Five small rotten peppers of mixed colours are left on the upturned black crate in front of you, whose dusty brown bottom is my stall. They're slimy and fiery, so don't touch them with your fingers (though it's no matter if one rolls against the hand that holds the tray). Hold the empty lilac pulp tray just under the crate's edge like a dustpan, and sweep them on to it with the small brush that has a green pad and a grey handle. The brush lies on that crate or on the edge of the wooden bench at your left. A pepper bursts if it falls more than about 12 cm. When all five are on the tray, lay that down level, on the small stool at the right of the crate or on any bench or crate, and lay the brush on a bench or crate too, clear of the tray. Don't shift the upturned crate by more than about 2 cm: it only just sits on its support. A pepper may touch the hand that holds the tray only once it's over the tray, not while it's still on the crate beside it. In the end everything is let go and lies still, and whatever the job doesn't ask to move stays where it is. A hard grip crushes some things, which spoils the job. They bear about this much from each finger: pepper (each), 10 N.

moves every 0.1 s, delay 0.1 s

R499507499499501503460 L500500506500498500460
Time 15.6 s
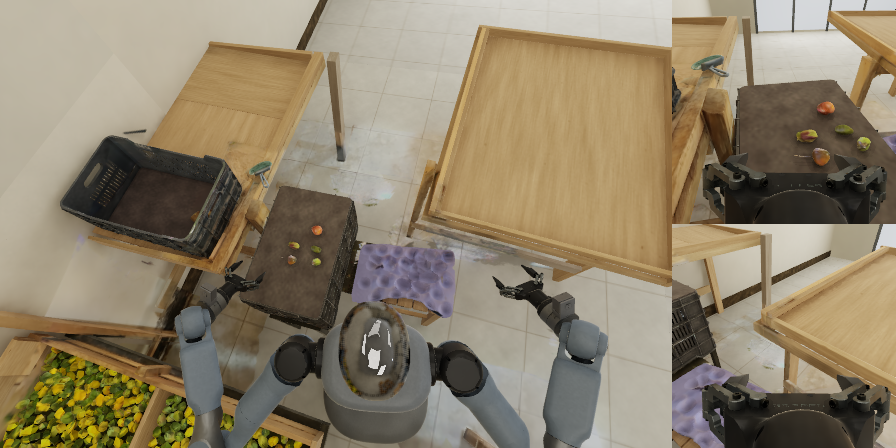C565 R615772320474556578595499533103e602746179 L393773335537557574590499455104e388746192

R498514498497502506460 L500501513500496500460
R496530495494504513462e502482496 L502502527501493500460e486491511
R494541494493506518482e505477497 L501503537501490500474e480489516
R494558489489507523493 L503507545499488500486
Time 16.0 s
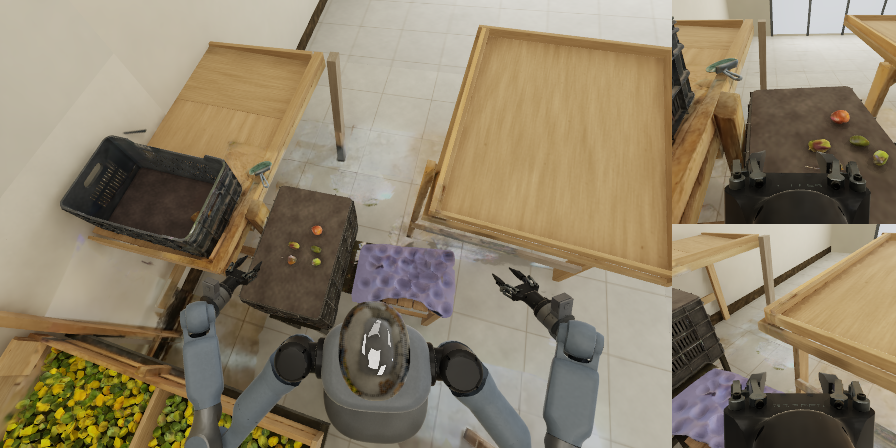C565 R613779320469555577595513529061e603744179 L392773344530556577593500464060e385746196

R492564489488508527500 L503506552500486500494
R493567489488508528500e517492513 L505503556501486500500e467497545
R493566490488508528500e523489517 L504504554500485500500e466487551
R494570487487508527500 L503505555500485501500
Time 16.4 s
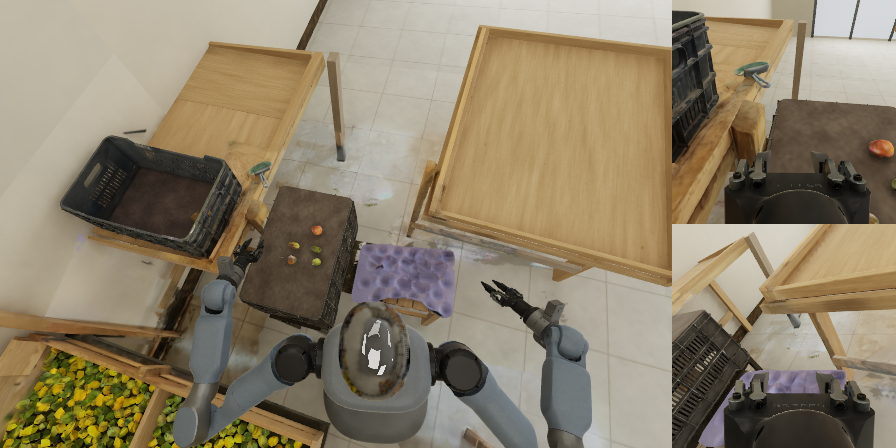C565 R608807316453550573581556514057e609742183 L391776368510556582599499489050e372743216

R494569488487509527500 L503505555501485501500
R493567489488509527500e524512531 L500505555501485500500
R494566490488508527500e526514537 L498505555500484500500e479456580
R495569487487507526500 L497505556500484501500e488449586
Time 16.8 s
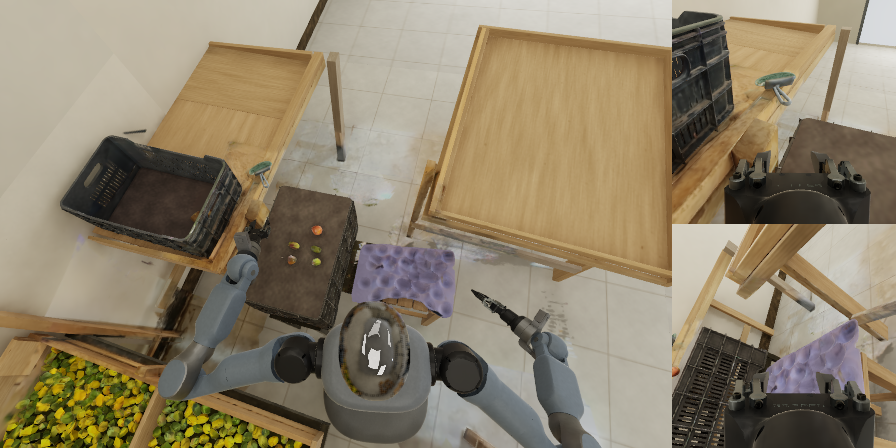C565 R604829312444541572557582497057e616746192 L393777388493555583600499509050e363734241

R496569489488508526500 L498508555500484501500
R495568493491507523500 L496510555500484501500
R495568497493507520500e491557540 L494507556500484501500
R497560500496505514500e489551542 L493506550500485501500e527471573
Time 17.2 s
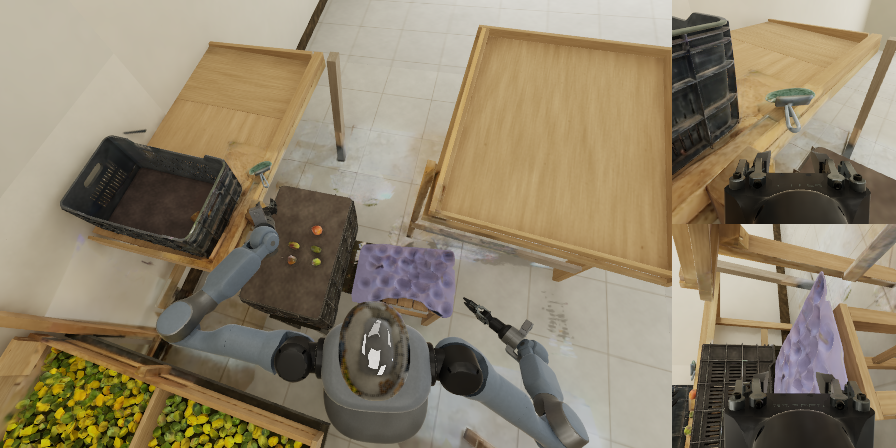C565 R599855309437528573522596482057e617763205 L393779410474554580595499531050e364717275

R499554501498502509500 L493504544501486501500e529479562
R501539504500501505500 L492500531501490501500
R503527504501502502500 L495501521500494501500
R505513502 L495501509500496500500
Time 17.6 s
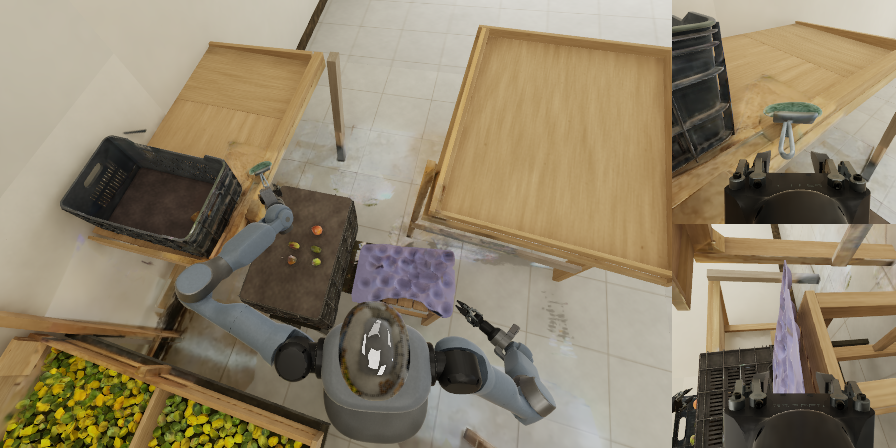C565 R597873310436521574509598481057e612780219 L393781425462554575589499546050e374710298

R502506500e501501506 L499500504
Re504497503 L498501500
hold
hold
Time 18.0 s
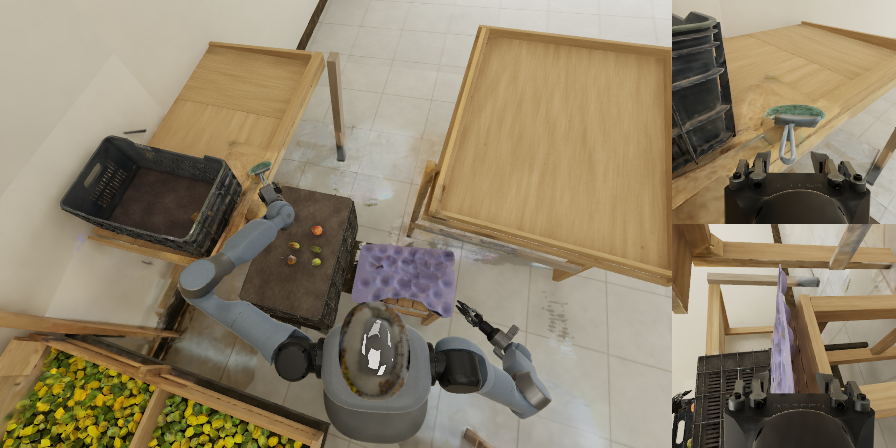C565 R598875310437520575509598481057e611783223 L392781427460554574588499548050e376710300

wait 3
R496502505501500501500 L497504504500502500500
R492503511 L494509507500503501500
R485504519503499503500 L488517511499504501500
R482505524504499503500 L486522514499505500500
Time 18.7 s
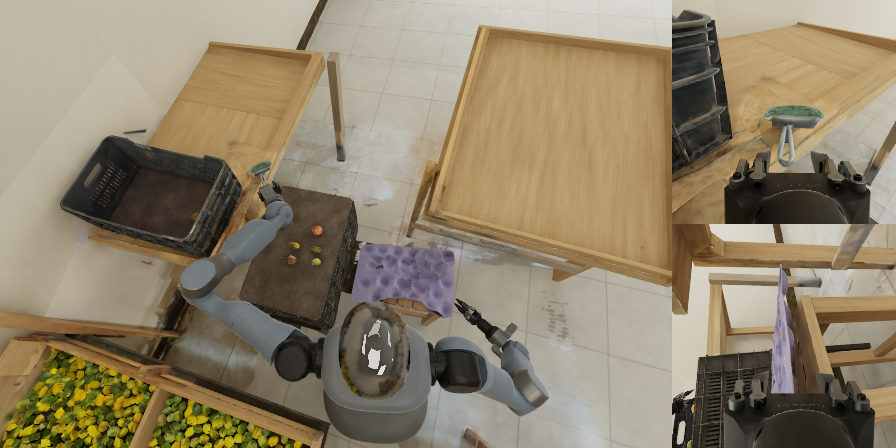C565 R596876313436519575508598482057e610784225 L391783430462553576589499545050e376711300

R482505524503500503500 L486518512500503500500
R485504519 L490514509
R489503513501500502500e498504513 L496509507
R490502509e500502512 L497506505
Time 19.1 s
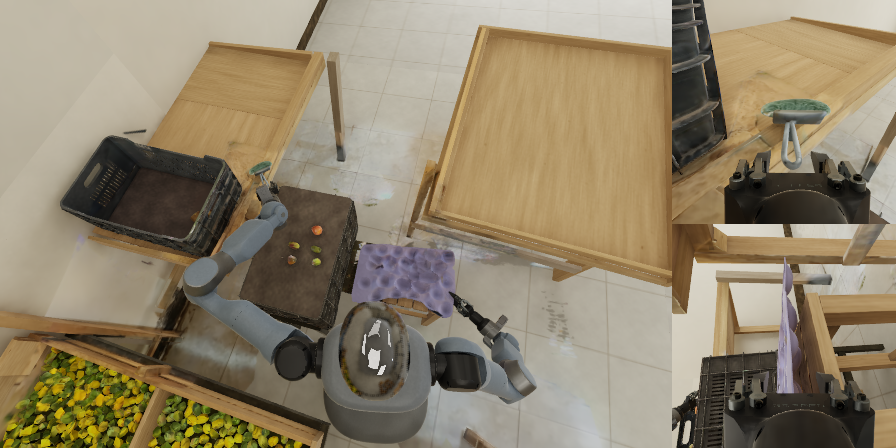C565 R590878322436514575505599486057e607790232 L387789434465553577591499542050e376713302

R494502503 L498503502
L499502501
hold
hold
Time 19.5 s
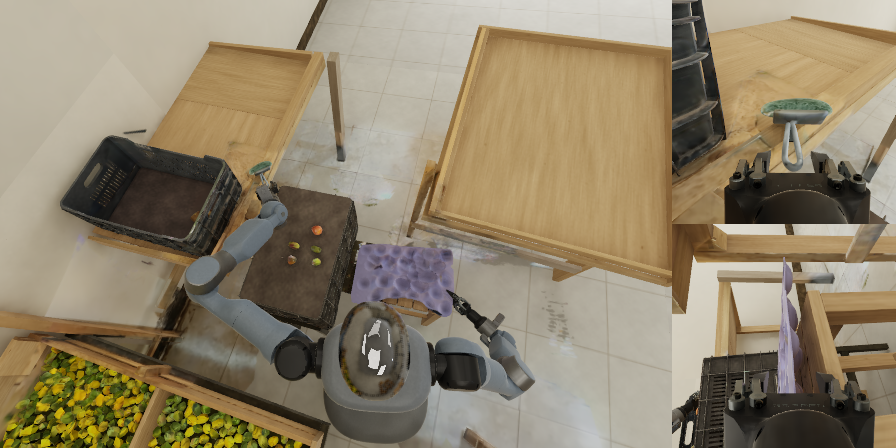C565 R588878323435513575504599487057e607790234 L387790435465553577591499542050e377713303

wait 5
R500501500500500500460 L501500500500501501460
R500501500500500500460 L500500500500501501460
R500500500500500500460 L501500500500500500460
R499500500501500500473 L501499500500500500474
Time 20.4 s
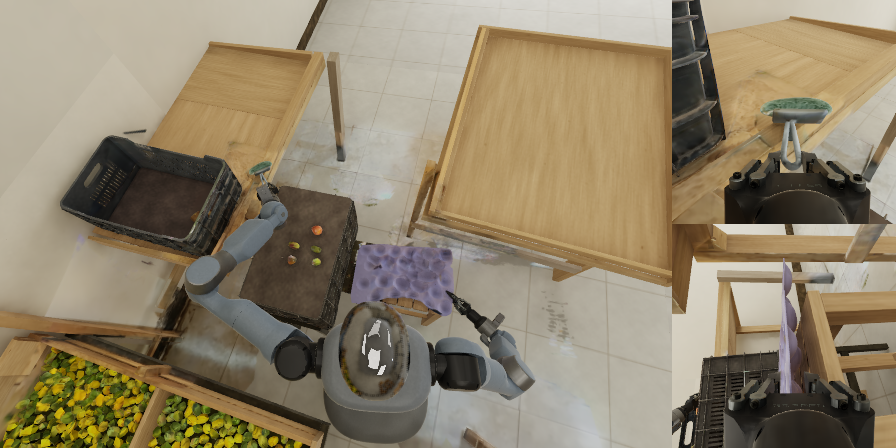C565 R588878323435513575504599486021e607790234 L387791435465553577591499541026e377713303

R499500500501500500486 L500499500500500500474
R500503499499500499494 L500500500500500500474
R501503498499500499494
R501503498499500500494
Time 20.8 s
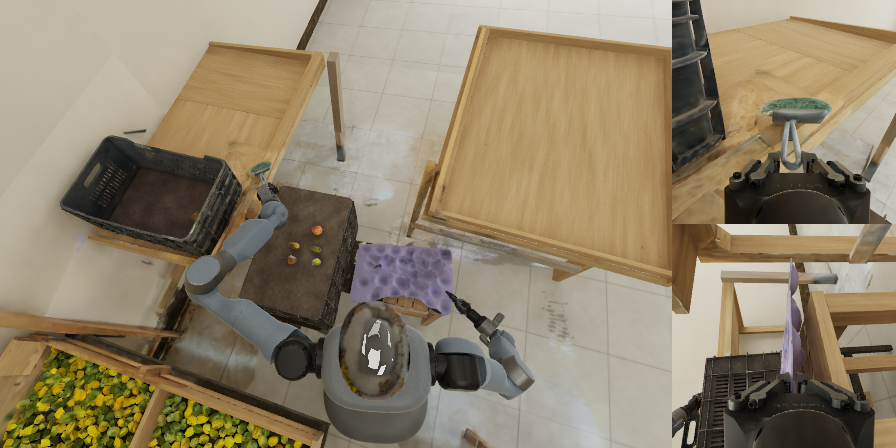C565 R588877324435512575504599488007e607790234 L387791435465553577591499542026e377713303

R501503498
R501502498
R501500498 L500497499
R501499498 L501495499
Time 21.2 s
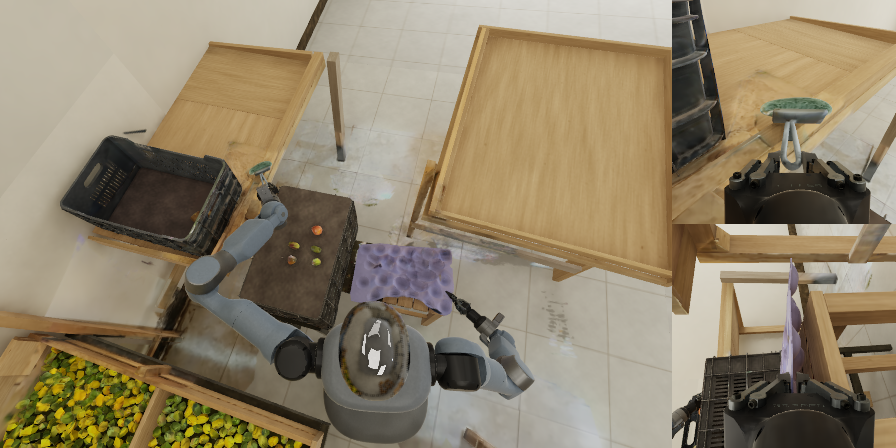C565 R588878324435512575503599488007e607790234 L387791435465553577591499541026e377713302

R500490498503501502494 L501488498
R500483498506501503494 L501480498
R500474498508501505494 L502475497
R500468499510502506500 L503474497
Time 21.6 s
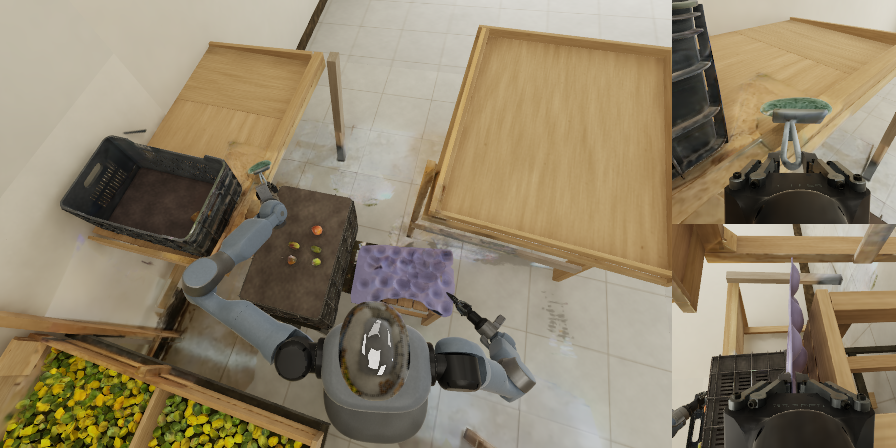C565 R588875322436508576502600491006e607790233 L387786434465554577591500542026e376712301

R500471501509502506500 L502480498
R498478503506501505500e505496500 L501485499
R499485505504501503496e505496502 L500493499
R498489504503500502496 L500496500
